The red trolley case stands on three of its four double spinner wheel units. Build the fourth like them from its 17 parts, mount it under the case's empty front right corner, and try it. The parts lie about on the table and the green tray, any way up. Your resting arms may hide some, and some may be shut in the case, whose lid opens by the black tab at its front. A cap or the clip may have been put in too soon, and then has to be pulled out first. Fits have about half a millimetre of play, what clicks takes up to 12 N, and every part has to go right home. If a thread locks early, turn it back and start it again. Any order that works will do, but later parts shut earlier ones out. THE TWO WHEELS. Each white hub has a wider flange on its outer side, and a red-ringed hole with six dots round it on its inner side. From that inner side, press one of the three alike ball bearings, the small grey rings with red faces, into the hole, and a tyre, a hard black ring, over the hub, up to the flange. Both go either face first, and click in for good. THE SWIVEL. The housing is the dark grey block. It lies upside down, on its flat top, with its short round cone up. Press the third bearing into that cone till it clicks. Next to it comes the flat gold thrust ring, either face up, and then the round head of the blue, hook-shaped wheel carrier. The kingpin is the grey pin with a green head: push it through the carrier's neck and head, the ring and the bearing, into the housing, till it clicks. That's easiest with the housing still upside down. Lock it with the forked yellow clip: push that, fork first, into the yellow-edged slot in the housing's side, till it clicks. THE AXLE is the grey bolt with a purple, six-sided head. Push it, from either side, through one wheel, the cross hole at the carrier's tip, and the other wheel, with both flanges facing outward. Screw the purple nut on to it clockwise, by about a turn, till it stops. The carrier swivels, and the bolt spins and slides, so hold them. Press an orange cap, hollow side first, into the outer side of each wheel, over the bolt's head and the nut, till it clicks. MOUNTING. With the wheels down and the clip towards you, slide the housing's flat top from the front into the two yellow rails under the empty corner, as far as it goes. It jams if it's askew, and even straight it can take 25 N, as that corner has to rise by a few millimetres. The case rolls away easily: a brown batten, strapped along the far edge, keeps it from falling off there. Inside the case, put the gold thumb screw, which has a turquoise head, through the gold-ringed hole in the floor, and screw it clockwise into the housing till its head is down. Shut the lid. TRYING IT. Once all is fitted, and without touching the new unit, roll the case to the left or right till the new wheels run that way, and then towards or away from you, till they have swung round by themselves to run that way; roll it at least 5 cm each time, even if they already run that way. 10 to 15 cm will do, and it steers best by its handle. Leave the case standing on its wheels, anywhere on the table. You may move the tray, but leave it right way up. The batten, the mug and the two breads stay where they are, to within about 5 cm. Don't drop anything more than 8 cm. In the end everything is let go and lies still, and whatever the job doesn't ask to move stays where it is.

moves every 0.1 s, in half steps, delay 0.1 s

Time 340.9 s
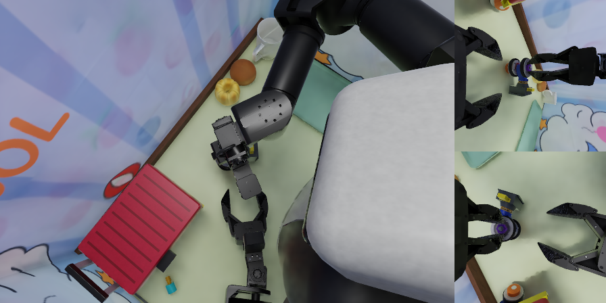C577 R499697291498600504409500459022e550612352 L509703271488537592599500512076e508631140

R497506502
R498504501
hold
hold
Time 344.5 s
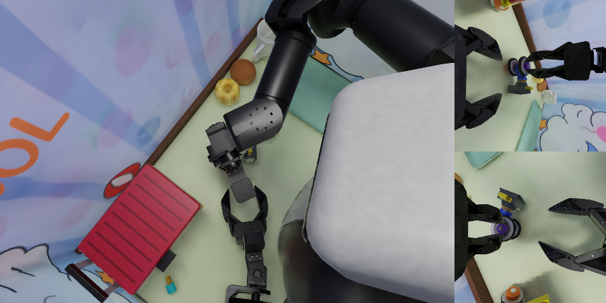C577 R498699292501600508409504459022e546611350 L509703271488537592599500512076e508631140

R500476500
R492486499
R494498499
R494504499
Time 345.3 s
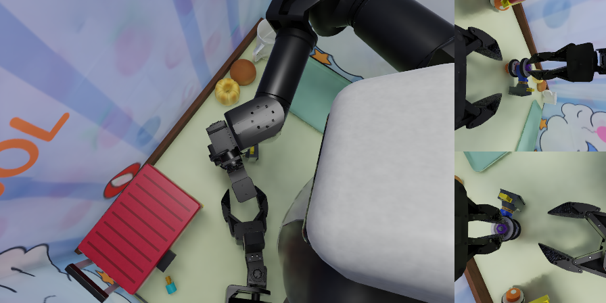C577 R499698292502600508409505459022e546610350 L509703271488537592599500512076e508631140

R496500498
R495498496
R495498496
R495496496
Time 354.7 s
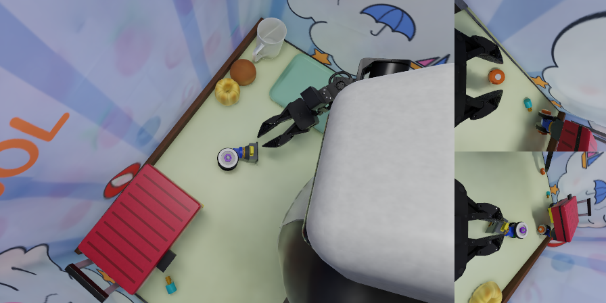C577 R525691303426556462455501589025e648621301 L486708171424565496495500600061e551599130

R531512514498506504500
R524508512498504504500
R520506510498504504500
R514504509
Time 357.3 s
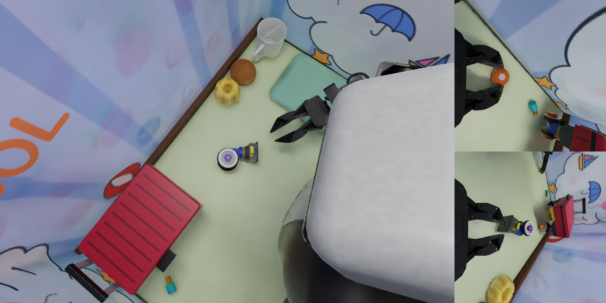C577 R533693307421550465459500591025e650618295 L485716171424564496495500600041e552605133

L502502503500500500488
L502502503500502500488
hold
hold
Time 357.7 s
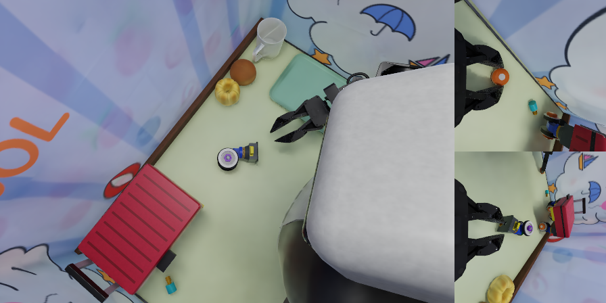C577 R533693307421550465459500591025e650618295 L485716171423564496495500600041e551603132

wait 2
L504462515500506500490
L504424532500512500490
L503434553502522503490
L503464566504528505490
L504484558502524503490
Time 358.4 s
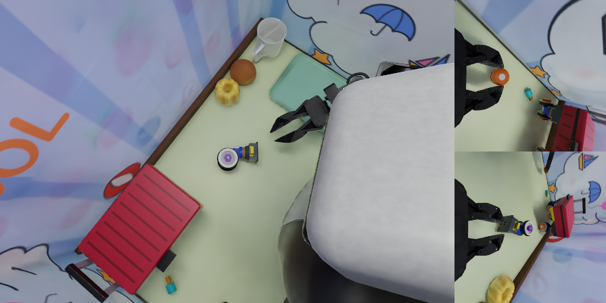C577 R533693307421550465459500591025e650618295 L487706181423564508510499600041e548598129

L502484562501524504490
L502482569502526506490e492502496
L500482563504522505490e493502498
L501482560502524503490
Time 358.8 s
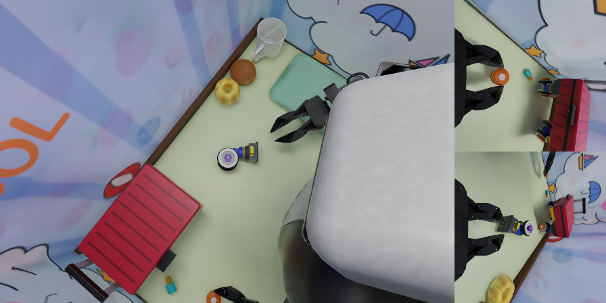C577 R533693307421550465459500591025e650618295 L489703193425562522527499596041e545598128

L501482570504528505490
L500482563504524505490
L500482563504524505490
L502480572502528506490
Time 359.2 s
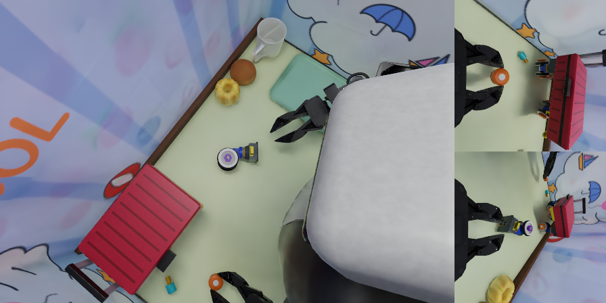C577 R533693307421550465459500591025e650618295 L490701206429561536544498590041e541599127

L499482564502524506490
L500480566504524505490
L502480572504526505490
L500480566504524505490e482512499
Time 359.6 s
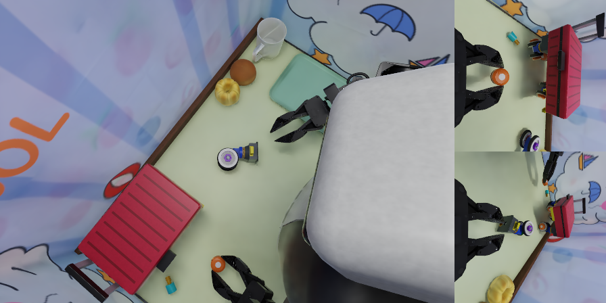C577 R533693307421550465459500591025e650618295 L492698219436559549560499580041e536601126

L500480566504524505490
L500480568502524503490
L498478570504524505490
L499478571504524505490
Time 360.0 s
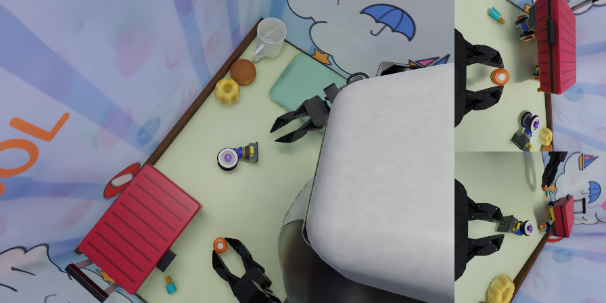C577 R533693307421550465459500591025e650618295 L493696232445557560573499568041e531605126

L502482574501524504490
L500478578501524504490
L495482552502514503490
L495482552501512502490
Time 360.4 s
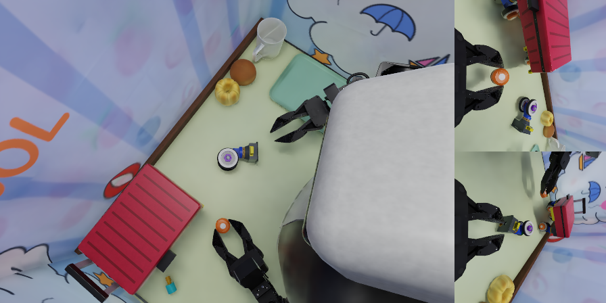C577 R533693307421550465459500591025e650618295 L494694245454557568583500556041e526611128

L501488564499518498490
L498478582501520502490
L493482553502512503490
L494482555503512500490
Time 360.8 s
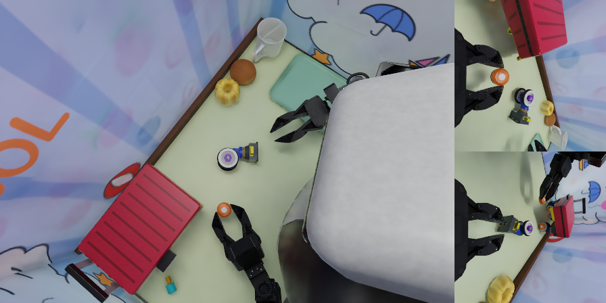C577 R533693307421550465459500591025e650618295 L496693255462559571589501546041e523618131

L500490566499516498490
L495478582501518502490e492572549
L493480556501510502490
L493482556501510502490
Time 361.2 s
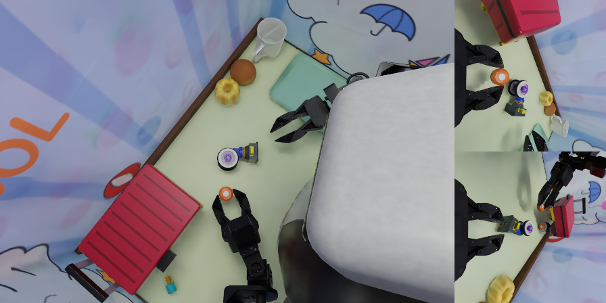C577 R533693307421550465459500591025e650618295 L497692267472561574594500535041e520630139

L500486568500516500490
L496480584500518500490
L493480556501510502490
L493480556504510502490
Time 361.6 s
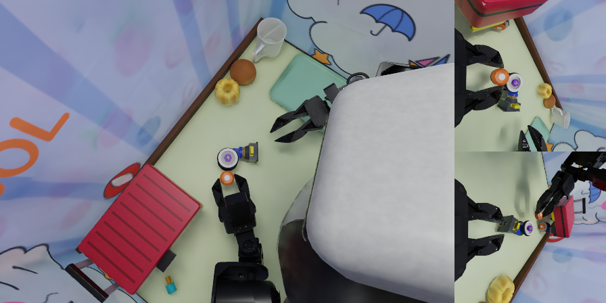C577 R533693307421550465459500591025e650618295 L498691279480563575597500525041e516640149

L500490556500512500490
L495486559500512500490
L496486548500510500490
L495488539501506502490
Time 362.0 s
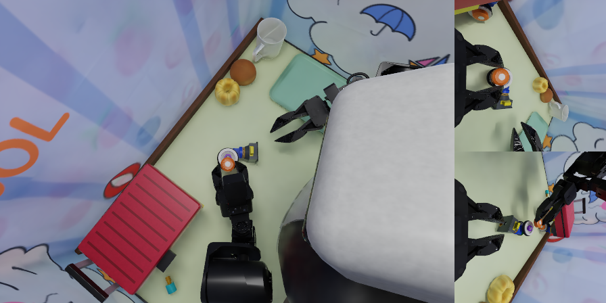C577 R533693307421550465459500591025e650618295 L499690288488565575599500516041e512647159

L497490525
L497502515501502502490
L496510511
L493512508
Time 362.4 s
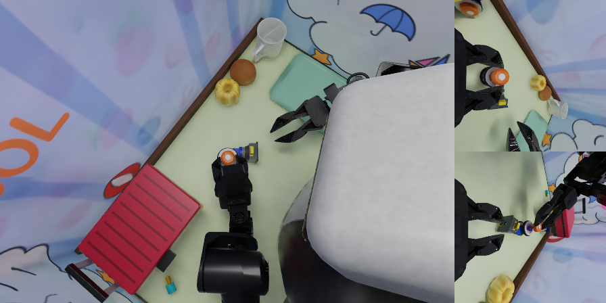C577 R533693307421550465459500591025e650618295 L499691292489565576599500514041e510649163

L495510506500500500490
L495510506
L494510509501502502490
L496506508
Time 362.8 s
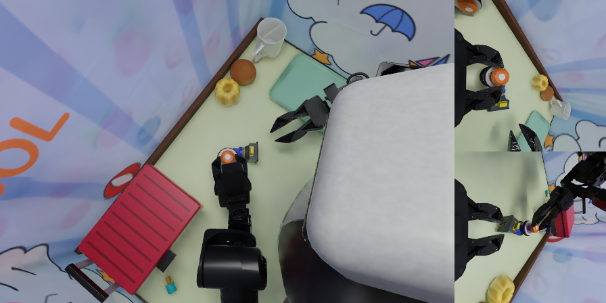C577 R533693307421550465459500591025e650618295 L499694293491565576599499513041e510649164

L492502503
L492498503
L492498503
L494498502
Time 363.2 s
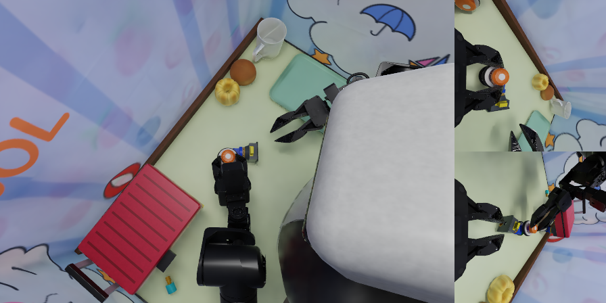C577 R533693307421550465459500591025e650618295 L499694293491565576599500512041e509649164

L496498501
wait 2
L500504500503498500490
L502510499504500499490
L506518495
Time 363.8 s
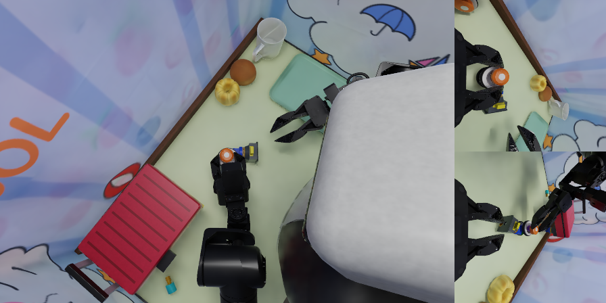C577 R533693307421550465459500591025e650618295 L498694293490563577599500513041e509649163

L505514496
L504506499
L503506498
L502506499
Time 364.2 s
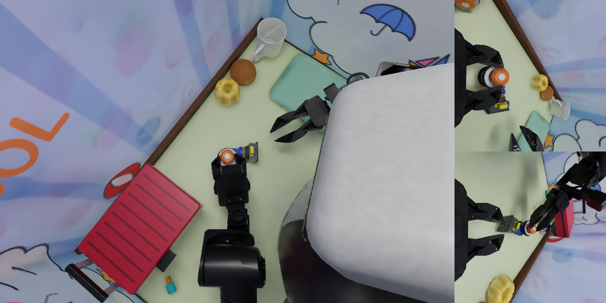C577 R533693307421550465459500591025e650618295 L499696293490563577599500513041e509648162

L503506498
L504504499
L504504499
L502506499
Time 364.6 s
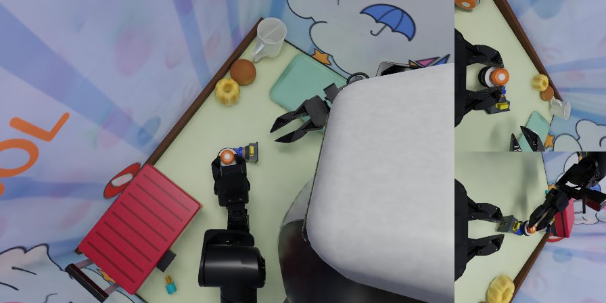C577 R533693307421550465459500591025e650618295 L499697293490563577599500513041e509648162

L502504499
L502504499
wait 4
L502504499
L503508500
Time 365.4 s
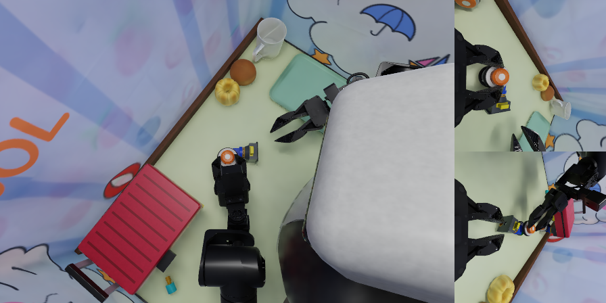C577 R533693307421550465459500591025e650618295 L499697293490563577599500513041e509648162

L503512498
L504514495
L502512493
L504512492
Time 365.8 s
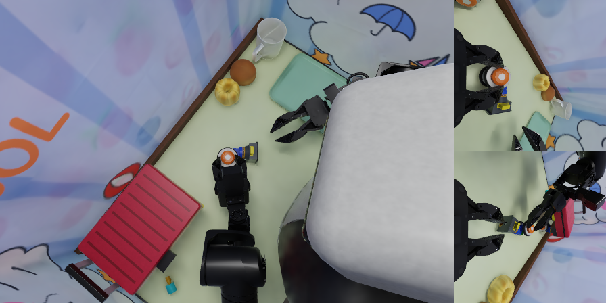C577 R533693307421550465459500591025e650618295 L499699293490562578599500513041e509648161

L504510492
L504510495
L504510495
L504510495
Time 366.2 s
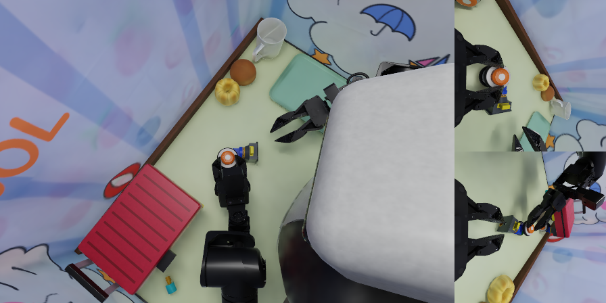C577 R533693307421550465459500591025e650618295 L499699293490562578599500513041e509648161

L504510495
L504510495
L504510495
L504510495
L504510495
L504510495
L504510495
L504510495
L501510494
L502506496
L502502499
L500498500
L500494503
L500496503500498500514
L500496503503498500512
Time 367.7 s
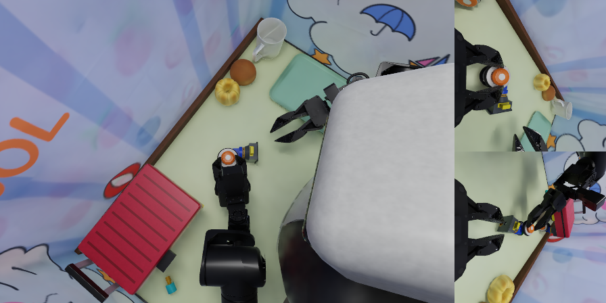C577 R533693307421550465459500591025e650618295 L499699293490563577599500513042e509648161

L500496503503500500510
L498492504
L496492505
L496492505
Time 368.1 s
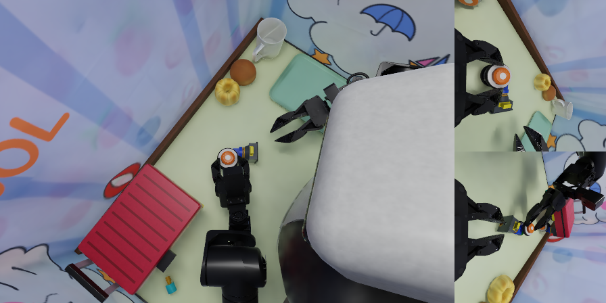C577 R533693307421550465459500591025e650618295 L499699292490563577599500513052e509648161

L498492504
L498468504
L497446502
L496456505
L496480505
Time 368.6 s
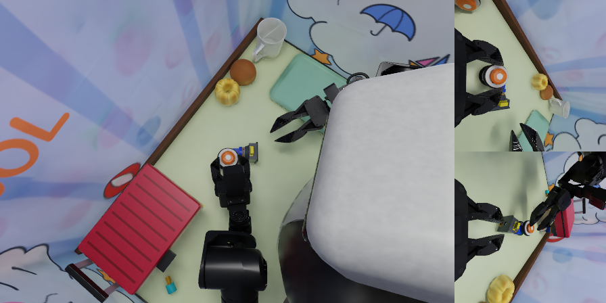C577 R533693307421550465459500591025e650618295 L499692293490563577599500513052e509648162

hold
hold
hold
L504496505497514500516
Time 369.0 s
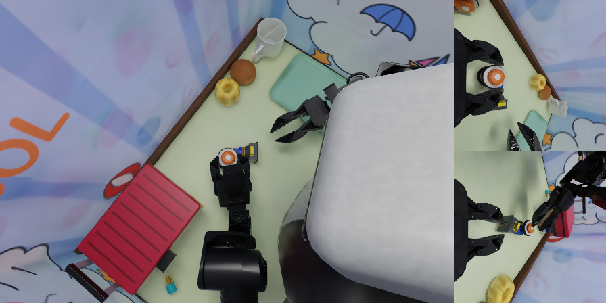C577 R533693307421550465459500591025e650618295 L499692293490563577599500513052e507648163

L508496507494530502516
L502494509492536506513
L503496508489538506505
L503496508491538504500
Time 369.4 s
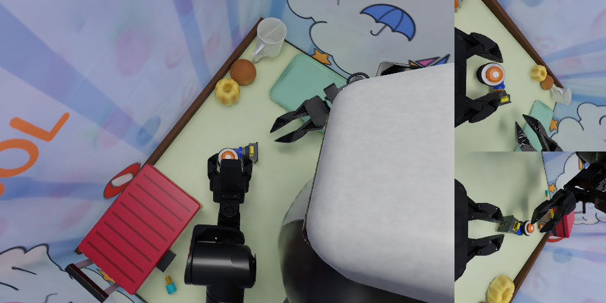C577 R533693307421550465459500591025e650618295 L502691294508567574599501489067e495647167

L500496507492536506500
L502500506490536507500
L505498506489536506500
L502498506490536507500
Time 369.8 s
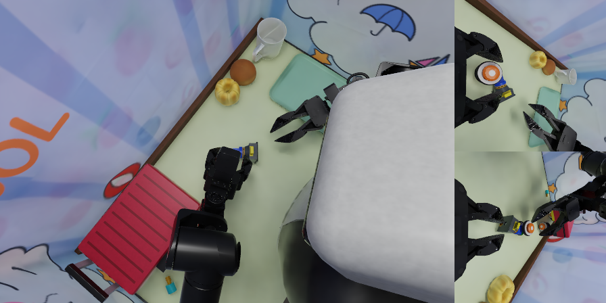C577 R533693307421550465459500591025e650618295 L504690295525572565593502463067e480643175

L500500507492536509500
L504502505490536510500
L505502504489536511500
L508500507489536511500
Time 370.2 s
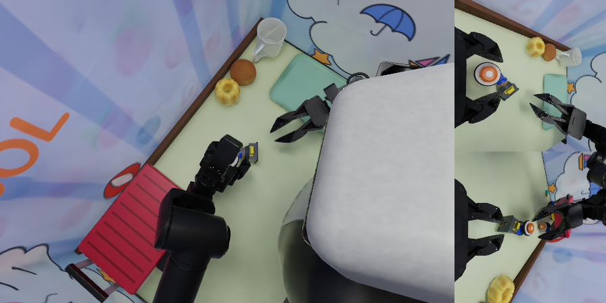C577 R533693307421550465459500591025e650618295 L505690296536578552580503440067e468636185

L509500506490534513500
L509502506489534516500
L514504505489534516500
L514504505489534519500
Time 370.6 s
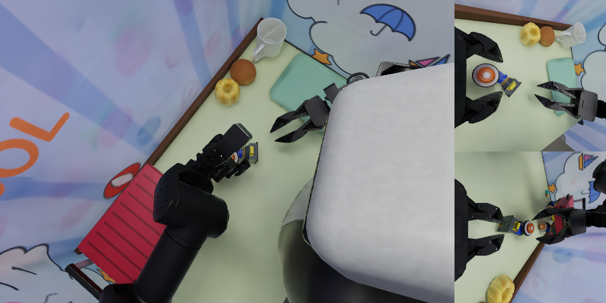C577 R533693307421550465459500591025e650618295 L507690297539585537563504423067e459628198

L514504502489534519500
L514504502490532520500
L513506500490530523500
L514506499490530523500
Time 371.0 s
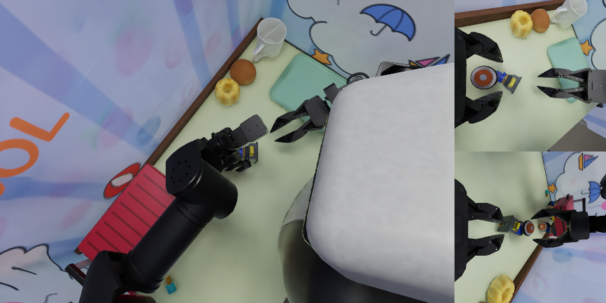C577 R533693307421550465459500591025e650618295 L510691297533592522544506410067e456621212

L516506501490532523500
L514508499490530523500
L516508501491530524500
L513506500490528523500
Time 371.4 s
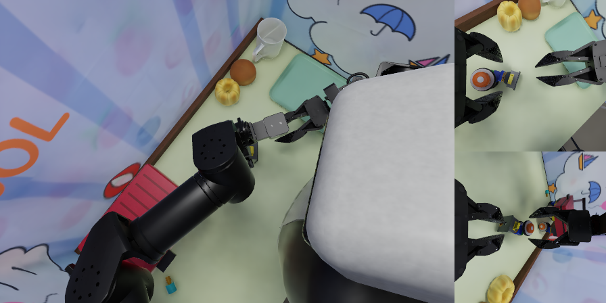C577 R533693307421550465459500591025e650618295 L514692297521597510523504403067e456613226

L513506500491526522500
L507504502495520516500
L507504500494520515500
L507504500492522519500e525482546
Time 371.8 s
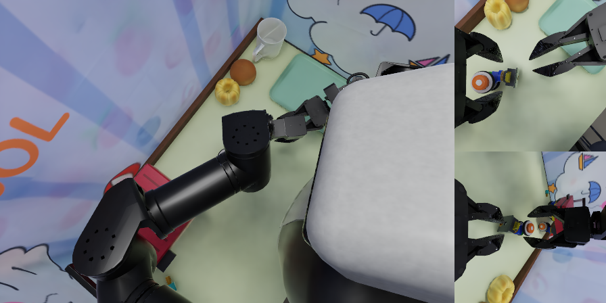C577 R533693307421550465459500591025e650618295 L516693297510599502507501400067e460607237

L508504501494520515500e525490539
L507504500498510507500
hold
hold
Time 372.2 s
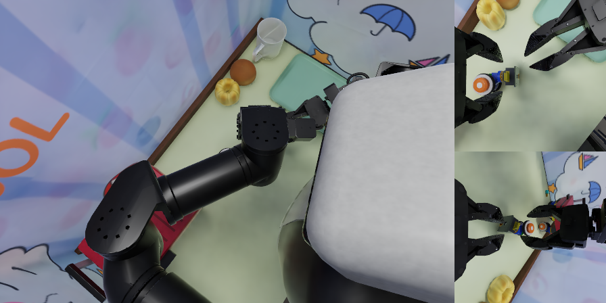C577 R533693307421550465459500591025e650618295 L517693297504600499498499400067e463605242

hold
hold
L500522500
L503542500502500499500
L502534496
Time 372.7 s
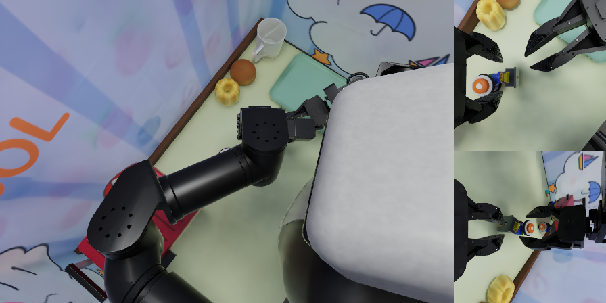C577 R533693307421550465459500591025e650618295 L517695298503600500498500400067e463606242

L502530496
L498532501e507532490
L500528497e507534487
L502524493
